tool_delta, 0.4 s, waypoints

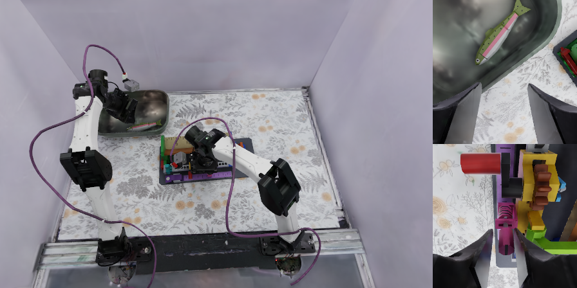R -25 873 363, -24 97 -1, -12 -2 99, 29. L -362 797 567, 30 87 40, 83 -2 -56, 59. Camera 966, 1 88 48, 100 -1 0

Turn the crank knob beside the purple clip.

R504497448495505511501 L500500500500500500501
